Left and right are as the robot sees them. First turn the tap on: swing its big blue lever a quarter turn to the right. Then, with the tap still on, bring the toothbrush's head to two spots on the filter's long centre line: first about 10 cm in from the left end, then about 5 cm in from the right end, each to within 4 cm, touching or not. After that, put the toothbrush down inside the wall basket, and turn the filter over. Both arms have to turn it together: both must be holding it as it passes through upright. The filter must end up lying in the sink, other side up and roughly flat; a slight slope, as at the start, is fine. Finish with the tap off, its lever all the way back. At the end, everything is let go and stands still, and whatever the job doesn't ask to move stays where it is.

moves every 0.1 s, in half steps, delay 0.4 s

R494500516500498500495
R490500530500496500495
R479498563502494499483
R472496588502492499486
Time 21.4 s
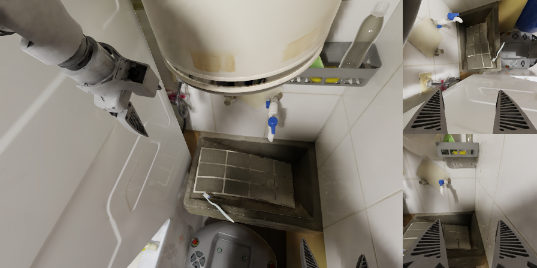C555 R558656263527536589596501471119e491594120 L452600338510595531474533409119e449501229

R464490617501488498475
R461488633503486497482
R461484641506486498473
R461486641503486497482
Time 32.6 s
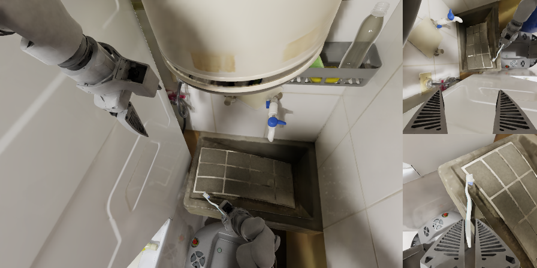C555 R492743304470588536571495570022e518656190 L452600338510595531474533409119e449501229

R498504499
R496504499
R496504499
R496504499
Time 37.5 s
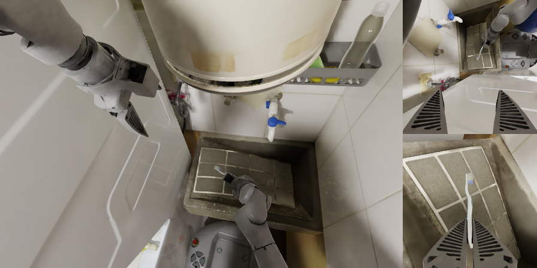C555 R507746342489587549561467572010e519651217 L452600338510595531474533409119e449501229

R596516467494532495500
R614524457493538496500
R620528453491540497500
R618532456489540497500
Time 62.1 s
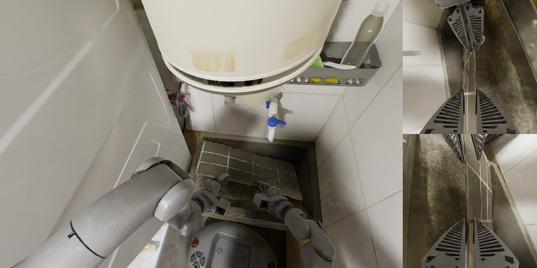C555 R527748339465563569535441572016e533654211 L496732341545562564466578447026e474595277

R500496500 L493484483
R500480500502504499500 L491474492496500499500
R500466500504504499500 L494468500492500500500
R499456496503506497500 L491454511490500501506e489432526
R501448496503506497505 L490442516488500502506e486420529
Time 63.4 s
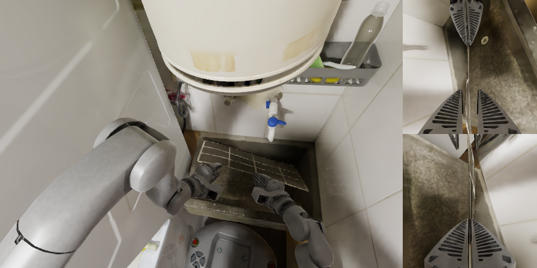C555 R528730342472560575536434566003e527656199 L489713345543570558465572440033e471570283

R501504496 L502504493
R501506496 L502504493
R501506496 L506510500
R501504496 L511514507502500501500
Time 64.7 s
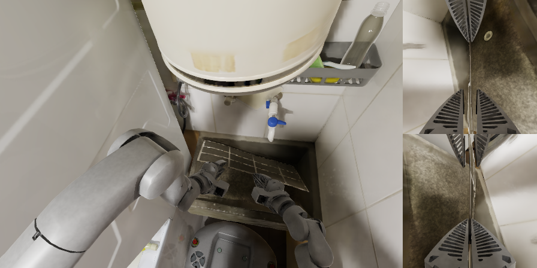C555 R528728342472559575536434566002e527656199 L495720352541569560463572442026e472578283

L499504502500500500495
L498502501500500500494
L500502500500500500495
L500500500500500500495
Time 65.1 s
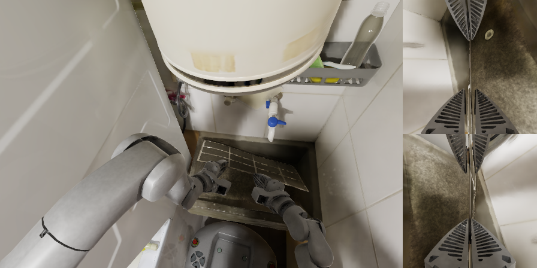C555 R528729342472559575536434566002e527656199 L496723354540569560463572442017e472581283

L500500500500500500495
L500500500500500500495
hold
hold
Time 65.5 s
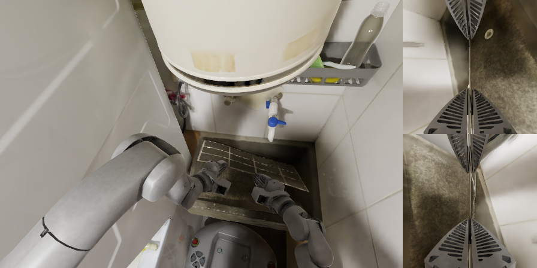C555 R528729342472560575536434566002e527656199 L495723354540569560463572441006e472581283

hold
L500500500500500500507
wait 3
R500500500500500500518
R500500500500500500518
R500500500500500500511
hold
hold
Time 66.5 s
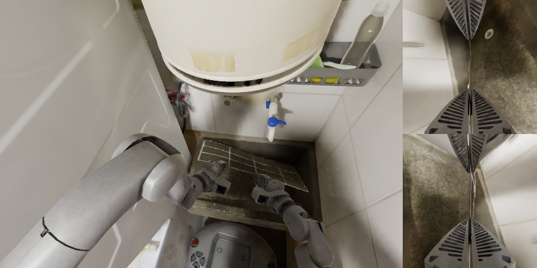C555 R528729342472559575536434566009e527656199 L496723354540569560463572442005e472581283

hold
hold
R504506505504500501500
R509510510508502500500
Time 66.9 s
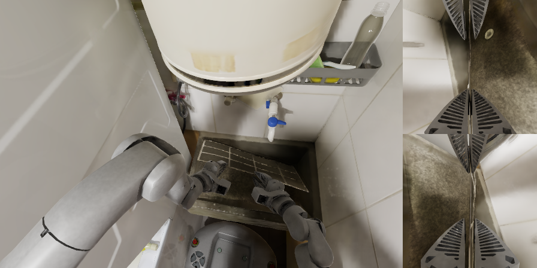C555 R528729342472559575536434566019e527656199 L496723354540569560463572442005e472581283

R512512513513502500500
R513516515515502500500
R511514509512500498500
R504510507508500498500
R501504504504500499495
R499498502502498499495
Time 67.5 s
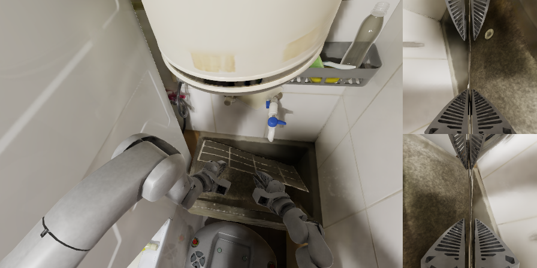C555 R530731344473554580538430560019e528656200 L496723354540569560463572442005e472581283

R496496501502498499492
R498498501502498499493
R498498501502498499495
R498498501500500500495
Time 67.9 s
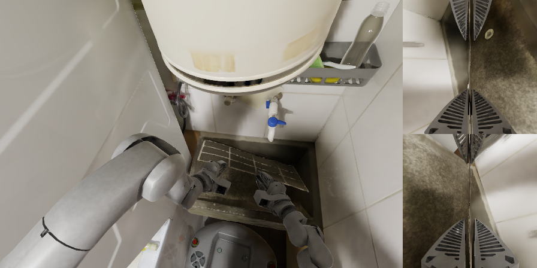C555 R531733345474551582538427557014e529656202 L496723354540569560463572442005e472581283

hold
hold
hold
R498498501500500500505
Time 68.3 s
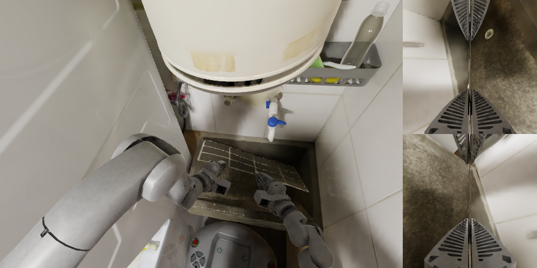C555 R531733345474551582537427557003e530656202 L496723354540569560463572442005e472581283

hold
hold
hold
R498484499500502500500 L500486500498502501500
R497470497499504502500 L501470502497504503500
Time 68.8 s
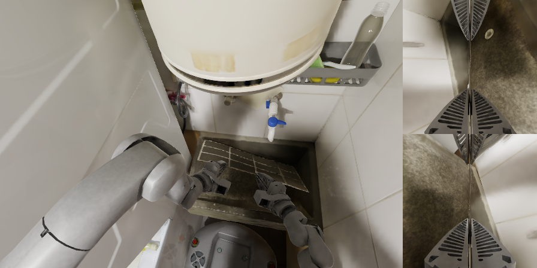C555 R531733345474551582537427557003e530656201 L496723354540569560463572442005e472581283

R493442492495510506500 L501438504495510504500
R493416490493514506500 L502412508493514504500
R490392480492518509500 L504386505489516505500
R488378474490518509500 L502372501488518508500
R482374462488516508500 L495370485487514506500
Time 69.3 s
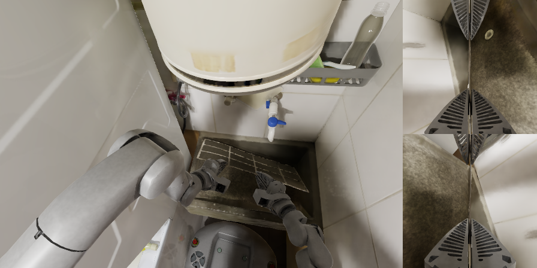C555 R530727345476553582539428558003e526656197 L495717355541571557460571441005e472573283

R477378451487514506500 L489378470487510504500e469374474
R471392431487508506500 L479392446485506505500e463380467
R467402420487502506500 L472404427484502503500
R463416407486498502500e504498459 L462422409485496500500
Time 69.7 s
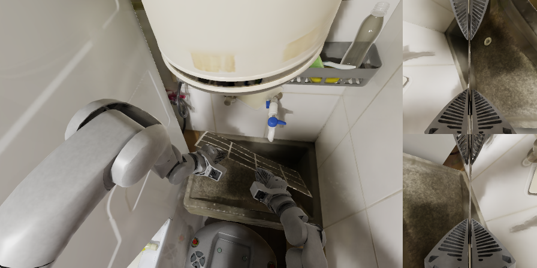C555 R528708340482558580548435558003e517656190 L495697354543577547451564441005e470555280

R461428399485494500500e521502458 L458434396485494498500
R463448392484490501500 L457452384482492501500
R465460390482490501500 L455464380482490501500
R470482380477488499500e806462510 L459488370477490501500
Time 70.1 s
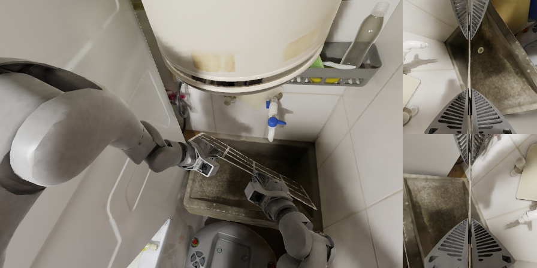C555 R522687325483566573552443563003e511654183 L489678342542583537448556436005e465533273

R476500365472488498500e774430536 L467508362471492502500
R485528360466490500500e695426531 L475536363466496504500
R494546376467494502500e611444515 L483556374466498504500
R493572402466498506500 L483580396464498507500
